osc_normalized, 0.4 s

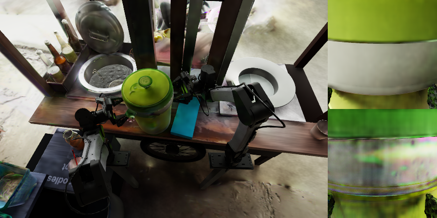R 259 -12 223, -30 95 -2, 96 30 -1, 90. L 179 198 221, 44 -90 3, -90 -44 -3, 94. Camera -251 -3 855, 55 4 -83, 3 -100 -3

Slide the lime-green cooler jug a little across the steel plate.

[-0.068, 0.052, 0.003, 0.004, -0.006, 0.065, -0.92, -0.027, -0.018, -0.002, 0.013, -0.011, -0.051, -1.00]
